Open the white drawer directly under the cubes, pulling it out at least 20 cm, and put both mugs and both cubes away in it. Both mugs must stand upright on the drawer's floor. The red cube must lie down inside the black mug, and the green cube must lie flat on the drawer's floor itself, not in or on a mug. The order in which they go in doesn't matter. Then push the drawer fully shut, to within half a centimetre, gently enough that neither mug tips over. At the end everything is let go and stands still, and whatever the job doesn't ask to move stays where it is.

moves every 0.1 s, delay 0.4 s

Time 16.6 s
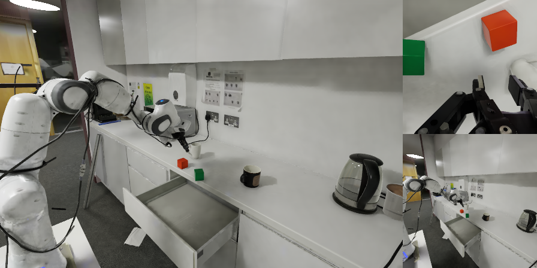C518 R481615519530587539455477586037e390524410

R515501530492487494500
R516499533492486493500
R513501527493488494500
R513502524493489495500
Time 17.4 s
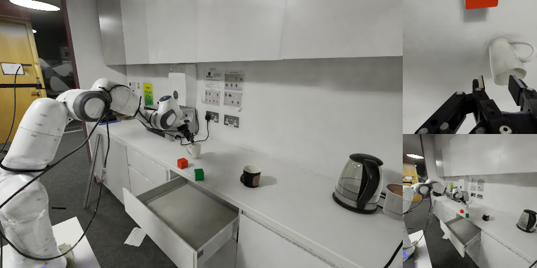C518 R487609539536583542437488577037e396533420

R508505508494493498500
R507505506494494499500
R505505505494494499500
R505505504494494499500
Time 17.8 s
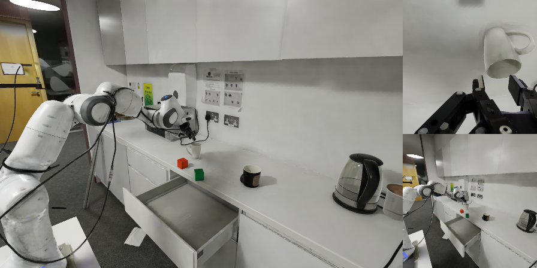C518 R489608546538582543432493573037e398537424

R505505504494494499500
R504506501495495500500
R503507498495496501500
R502508495495496501500
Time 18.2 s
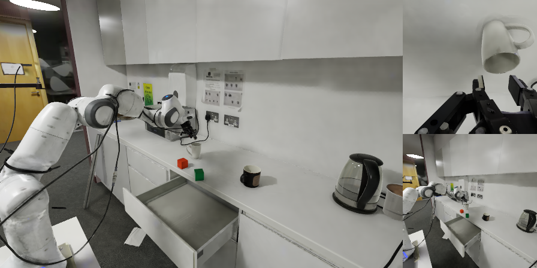C518 R491607550539581544429496571037e399540427

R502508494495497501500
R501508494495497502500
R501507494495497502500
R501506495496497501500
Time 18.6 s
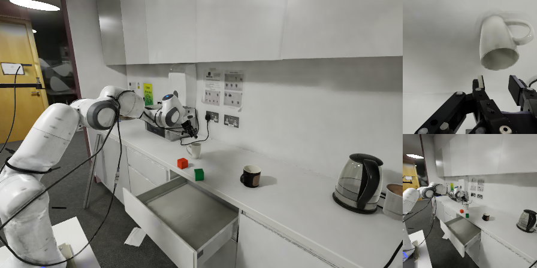C518 R491607553540580545428497569037e400542428

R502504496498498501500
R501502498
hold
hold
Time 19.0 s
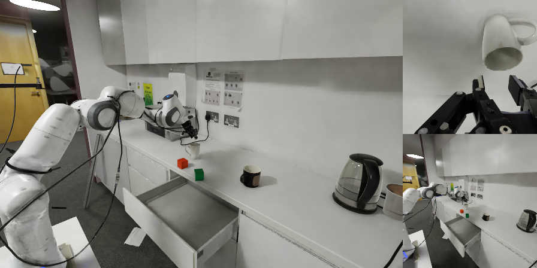C518 R491608552539581543427499568037e400543428

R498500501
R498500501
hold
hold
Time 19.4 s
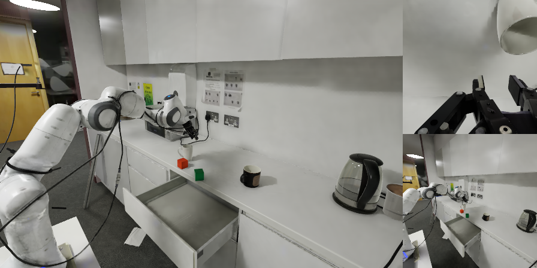C518 R492609551538583542426501567037e401543428

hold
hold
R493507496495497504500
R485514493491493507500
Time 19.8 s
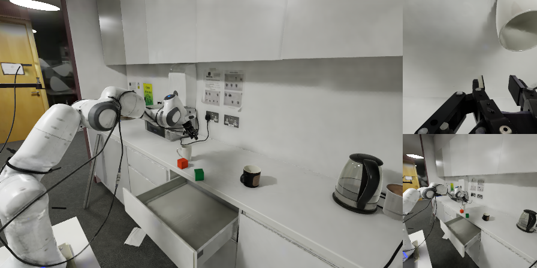C518 R492609551538583542426500567037e401543428

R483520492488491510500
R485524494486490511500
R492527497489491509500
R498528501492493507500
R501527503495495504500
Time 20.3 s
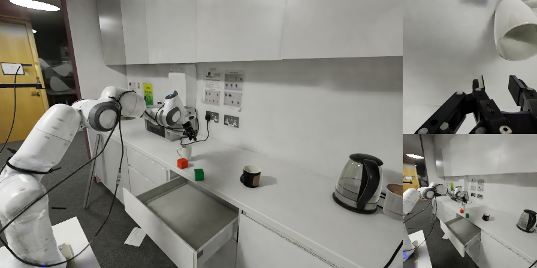C518 R489612549532587538423500564037e401544428

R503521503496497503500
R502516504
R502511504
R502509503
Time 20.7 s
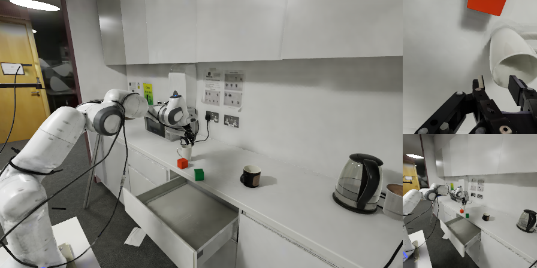C518 R485618547521593530418500558037e403547429

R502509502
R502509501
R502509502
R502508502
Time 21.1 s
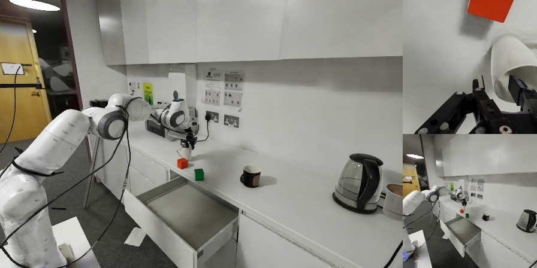C518 R485624547518595527417500555037e405552432

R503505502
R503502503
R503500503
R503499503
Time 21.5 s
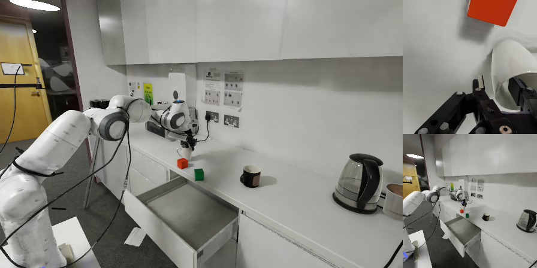C518 R485627547517595526417499555037e406553432

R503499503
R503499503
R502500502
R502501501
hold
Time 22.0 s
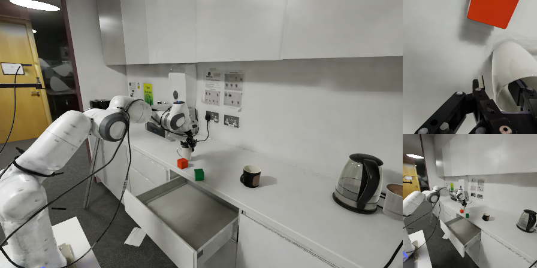C518 R485629547516595526417499555037e406553432

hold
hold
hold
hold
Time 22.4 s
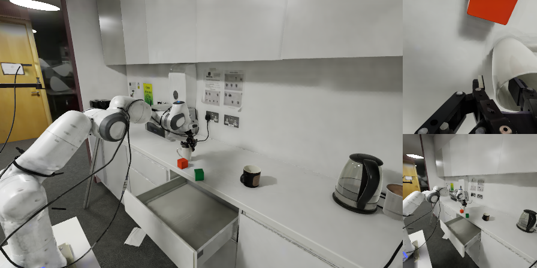C518 R485628548517595527417499555037e406553432

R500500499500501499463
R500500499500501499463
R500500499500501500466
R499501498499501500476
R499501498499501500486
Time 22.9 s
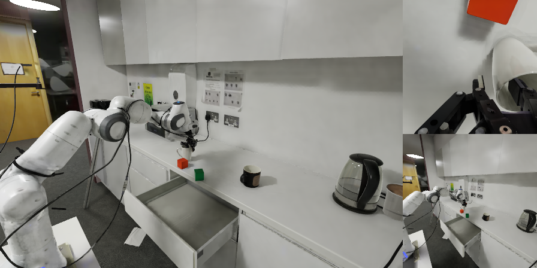C518 R486629548517595528417499555036e406553432

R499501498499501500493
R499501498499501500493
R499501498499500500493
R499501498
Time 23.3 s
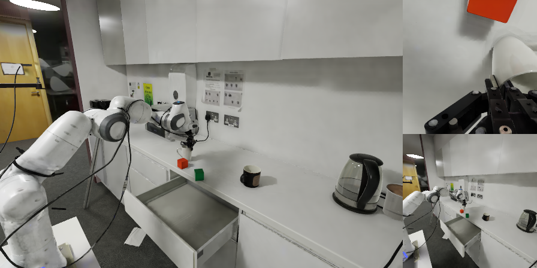C518 R486628548518594528417499555007e406553432

R499501498
R499501498
R499501498
R498482495
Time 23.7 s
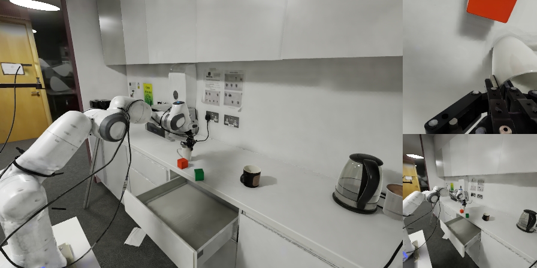C518 R486628548518594528417499556007e406553432

R496463492
R489446478500501500493
R482432467
R476439456
R472451450
R469463448
R473476461
R472484463502501502493
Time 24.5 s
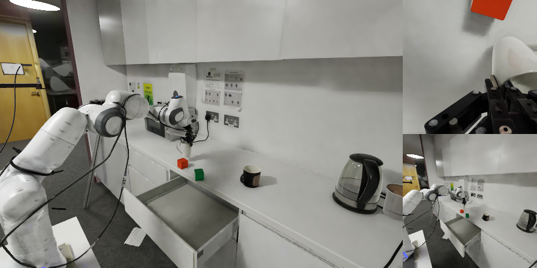C518 R485617545520594528417501556007e404546429

R472489464503500502493
R471491460504500502493
R476489469504500501493
R476493468504500501493
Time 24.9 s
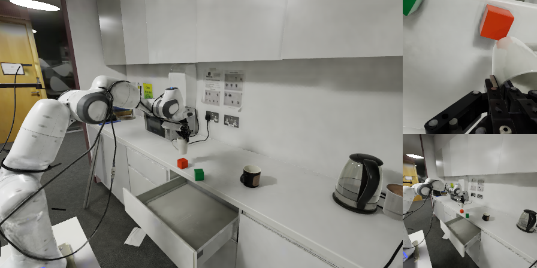C518 R480608531520595524418503557007e397533419

R474498468505499500493
R473504465505499500493
R478501473504498500493
R479505474504498500493
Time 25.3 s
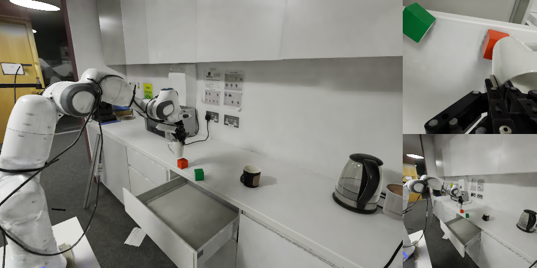C518 R475609522519595523419502558007e392526412

R480509476505498500493
R480516474505498500493
R485510481504498500493
R487513483504498499493
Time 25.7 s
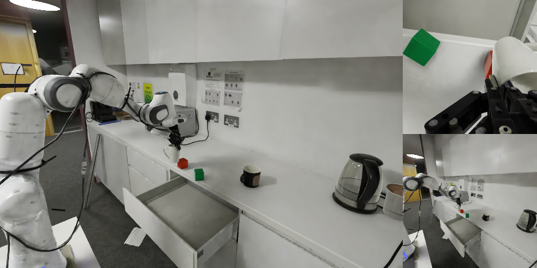C518 R470613511519595523420502559007e387520405

R488516485504498499493
R488522484505498499493
R491515489504498499493
R493517491504498499493
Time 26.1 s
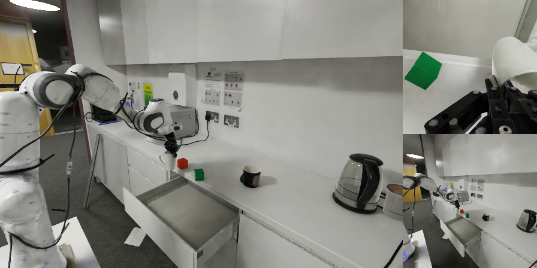C518 R465620503519596523420501560007e384518401

R495520493504498499493
R496526493504499498493
R498519497504499499493
R500524499504499499493
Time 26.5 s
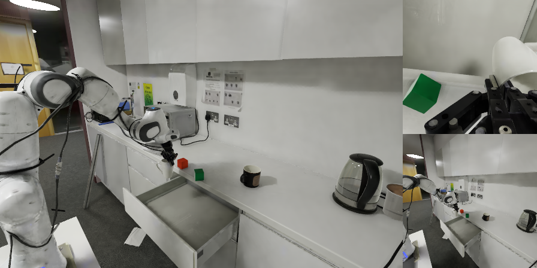C518 R461631496518596523420501560007e383517400

R503527501504499498493
R504533501504499498493
R505525503503499498493
R506527504503499498493
